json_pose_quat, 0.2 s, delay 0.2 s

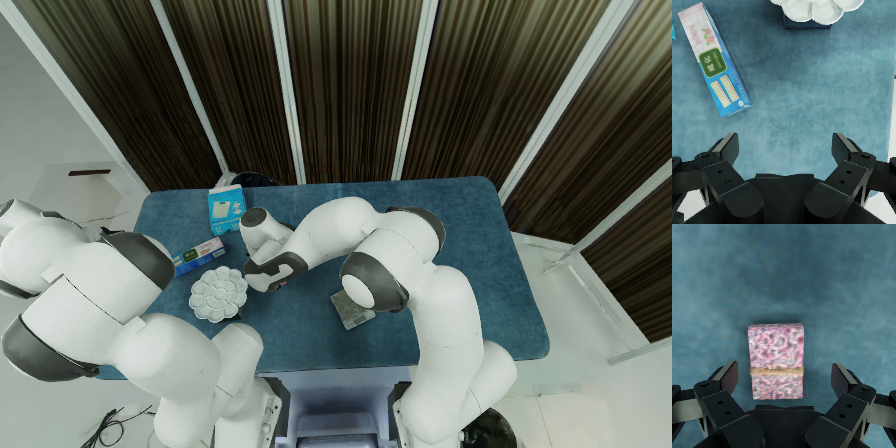R 371 222 56, -3 1 -100, -92 -40 2, 85. L 292 621 210, 2 -26 -96, -99 -16 3, 85. Camera -120 -21 1119, 55 3 -84, 3 -100 -2
{"right": {"position": [0.371, 0.222, 0.056], "rotation": [0.003, 0.837, -0.547, -0.015], "gripper": 0.085}, "left": {"position": [0.292, 0.621, 0.210], "rotation": [0.096, 0.755, -0.642, 0.093], "gripper": 0.085}}

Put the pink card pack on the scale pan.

{"right": {"position": [0.374, 0.231, 0.056], "rotation": [0.002, 0.837, -0.547, -0.001]}}
